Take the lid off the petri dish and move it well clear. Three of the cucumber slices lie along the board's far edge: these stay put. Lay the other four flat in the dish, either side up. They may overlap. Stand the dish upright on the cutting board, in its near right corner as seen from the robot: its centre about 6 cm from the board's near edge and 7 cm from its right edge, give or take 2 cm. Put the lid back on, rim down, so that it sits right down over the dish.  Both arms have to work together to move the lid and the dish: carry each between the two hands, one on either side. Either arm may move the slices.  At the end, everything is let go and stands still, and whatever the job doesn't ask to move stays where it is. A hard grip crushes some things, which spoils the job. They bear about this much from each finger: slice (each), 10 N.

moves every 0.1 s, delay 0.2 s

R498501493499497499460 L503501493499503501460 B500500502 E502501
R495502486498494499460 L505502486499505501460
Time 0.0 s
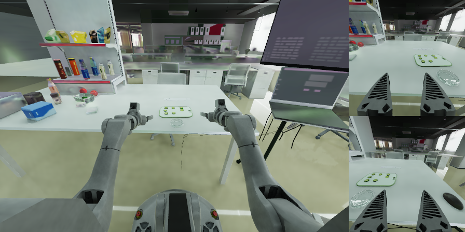C530 R559609441501541591600497500119e548594283 L445615438502543590600499499119e431594281 E500530

R491505475497490497460 L508504475497509503460
R487508467496487497479 L512506467496513504479
R490508469497489497487 L509506470497512503487
R491508469497489496500 L508507470496511503500
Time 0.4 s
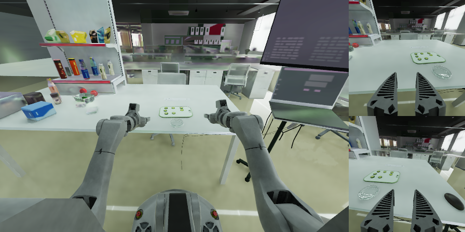C530 R556609434493543590599495510062e554596280 L448615432509545589599501489061e427595278 E500530

R487509465496487496500 L510507466496512504500
R490509467496488496500 L509506468496512504500
R490508467496488496500 L509507467496512504500
R489508464495487496500 L511506465496513504500
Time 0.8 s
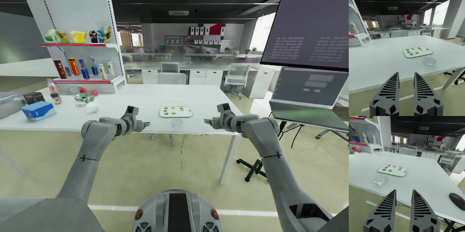C530 R552611422481548586596491526054e565598273 L452616420521550584596505473053e416594272 E500530

R490508467496488497500 L510506468497512504500
R492507467496488497500 L508507468496512504500
R490507465496487496500 L509506465496513504500
R492506468496488496500 L507505468497512504500
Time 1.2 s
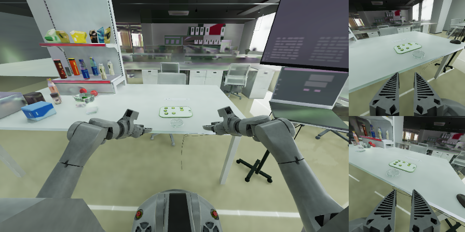C530 R547614409469553579590489543054e576598268 L456618407533555577590507456053e406590267 E500530

R492507467496488496500 L508505468497512504500
R491507465496487496500 L511504467497513504500
R490506467497487497500 L510503469497512504500
R491506467497487497500 L509503469497512504500
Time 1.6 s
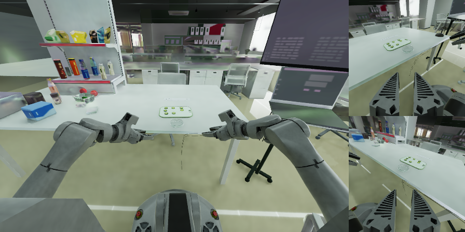C530 R543616396459559569580488558054e587595264 L460620394543560568580509441053e397585262 E500530

R489507464496487496500 L510503467497513504500
R490506467496488496500 L510503469497512503500
R490505467496488497500 L510503468497513503500
R489506465496486497500 L511503466497514504500e482477497
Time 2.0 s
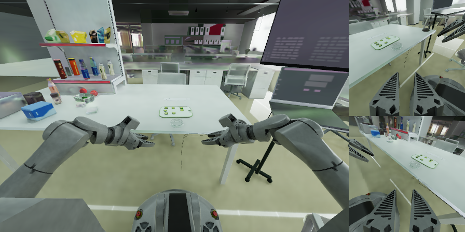C530 R539619383451565558568487572054e596591260 L465621381550565557569510428053e390578260 E500530

R490506468497487497500e522484494 L509503469497512504500
R491506467497488496500 L510504469497512504500
R490507464496487496500 L513504465497514504500
R488507466496487497500 L512504467497513503500
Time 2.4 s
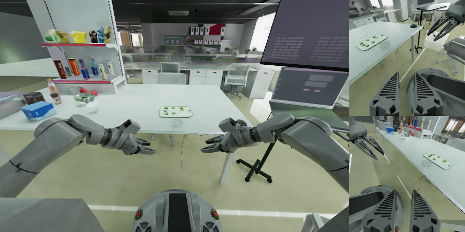C530 R535620370444569546554488583054e604586257 L468623369556570545555509417053e384570259 E500530

R489507466496487497500 L511504467497513503500
R488506463496486496500 L512504465496514504500
R489506465496487496500 L511503468497513504500
R489505466496487497500 L510501470498512503500
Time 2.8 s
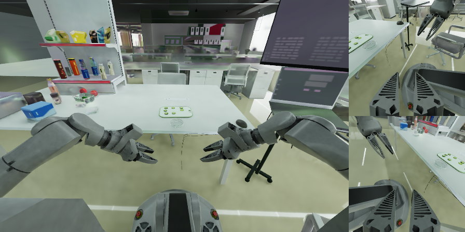C530 R531623357441574532538491592054e610581257 L473624356559574531539507408053e381564259 E500530

R488504466496487497500 L512503466497513503500
R489503468497488497500 L512503468496513503500e493478510
R490501473498489497500e513482506 L509501474498511503500e494477511
R492502476498490498500e513481507 L504499482500509503500
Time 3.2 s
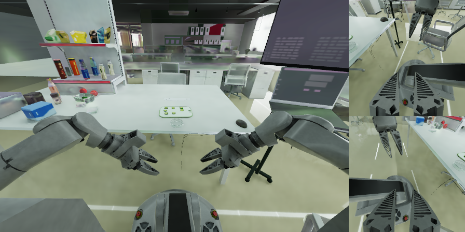C530 R527626345440578519523495597054e613577257 L476626344560578519524505403053e379560261 E500530

R496501483499492498500 L506500482499508503500
R496501486499494498500 L506500484498507502500
R495500487498495499500 L503499490499505502500
R496499491499496499500 L501500494500503501500e497487505
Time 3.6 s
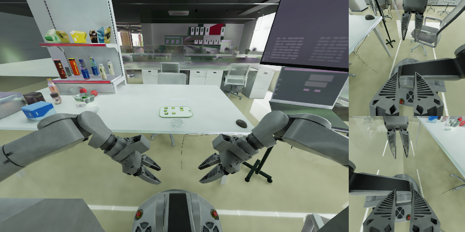C530 R524627335441580509510497599054e617571259 L480627335559580508510502401053e377553264 E500530

R498500493500497499500e505491505 L501500495500503501500e497487504
R498500494500497499500e506490504 L501499494500503501500
R498500493499497499500 L502498494500503501500
R497499494500497499500 L503500492500503501500
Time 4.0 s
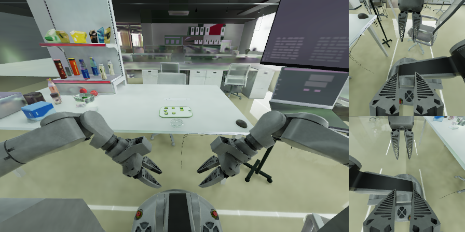C530 R523627331442581504505499600054e618570260 L481628331558581503505500400053e377550266 E500530

R497499493499497500500 L502500493500503501500
R499500495 L500500496
hold
Le499494502
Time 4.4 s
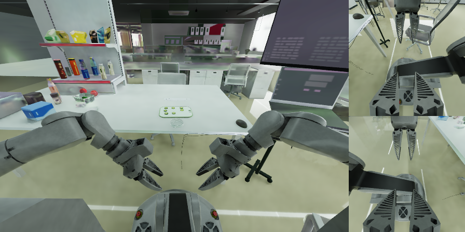C530 R522628328443582500501500600054e618568261 L482627328557582501501500400053e377549267 E500530

Le499494502
hold
hold
B505500500
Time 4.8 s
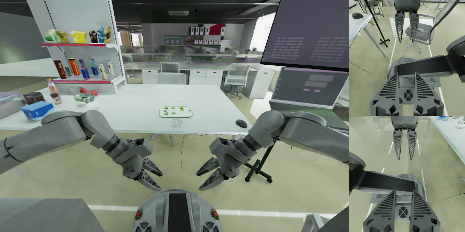C530 R522628328442582500501500600054e619568262 L482627328557582501501500400053e376548268 E500530

B510500500
B515500500
B519500500
B521500500
B522500500
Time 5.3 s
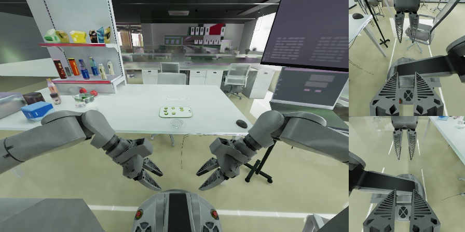C530 R527625331443582500500500600054e625566265 L487625331557582501502500400053e382545270 E500530

B522500500
B522500500
B522500500
B522500500
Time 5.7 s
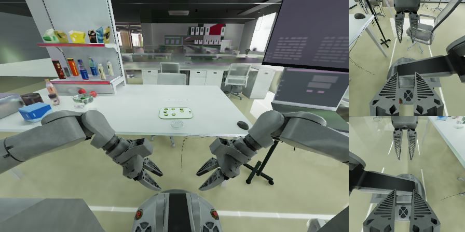C530 R529622327443582499499500600054e627562262 L490621327557582502502500400053e385542265 E500530

B522500500
B522500500
B522500500
B522500500
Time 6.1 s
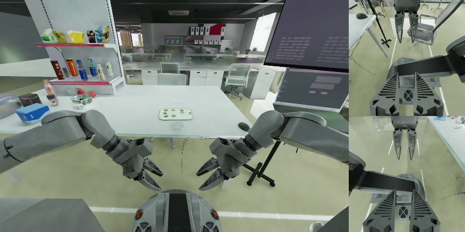C531 R522624328443582500501500600054e618565261 L482624329557582500500500400053e376544270 E500530

B522500500
B522500500
B522500500
B522500500
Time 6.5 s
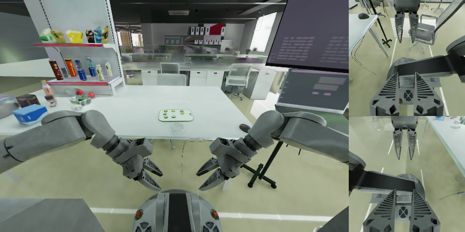C530 R525624330443582499499500600054e623564265 L485623329557582501502500400053e380544268 E500530

B522500500
B522500500
B522500500
B522500500
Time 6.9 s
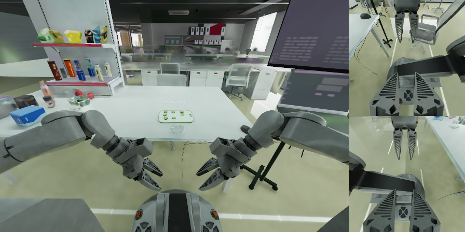C530 R527629326443582499499500600054e624569261 L487628326557582501502500400053e382549265 E500530

B522500500
B522501500
B522501500
B522501500
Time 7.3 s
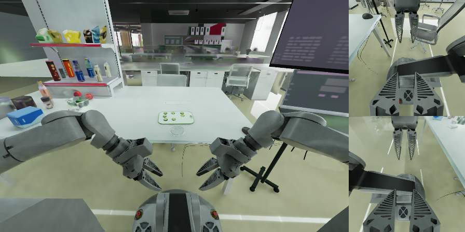C531 R531626332443582499499500600054e629567267 L491626331557582502503500400053e387546269 E500530

B522501500
B522501500
B522501500
B522501500
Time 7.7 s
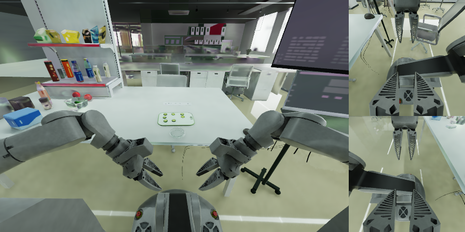C530 R524624330443582500501500600054e621565263 L484624330557582500500500400053e378544271 E500530

B522501500
B522501500
B522501500
B522501500
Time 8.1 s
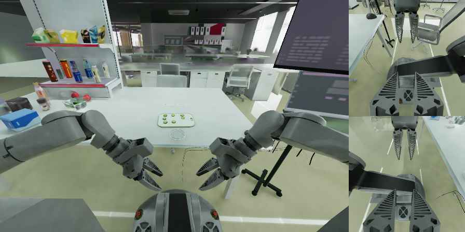C530 R524626328443582499499500600054e622566263 L484626328557582501502500400053e380546267 E500530

B522501500
B522501500
B522501500
B522501500
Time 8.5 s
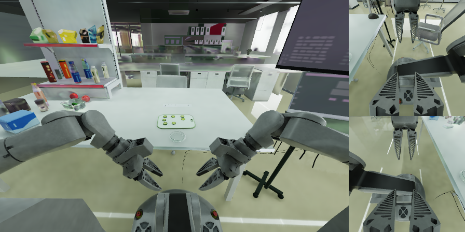C530 R526624331443582500500500600054e624565266 L486624331557582501502500400053e381544270 E500530

B521501500
B521501500
B522501500
B522501500
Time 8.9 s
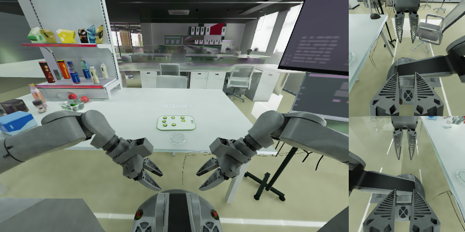C530 R529624333443582499499500600054e626565268 L489624332557582501502500400053e384544271 E500530

B522501500
B522501500
B522501500
B522501500
